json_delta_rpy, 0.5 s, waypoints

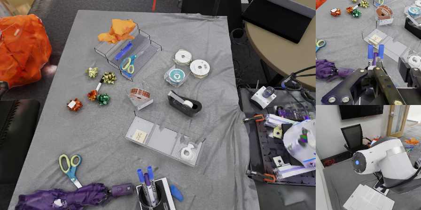R 551 270 287, 28 -77 -57, -94 -34 0, 32. Camera 555 261 852, 3 -45 -89, -100 -6 0

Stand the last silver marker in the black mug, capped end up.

{"done": true}
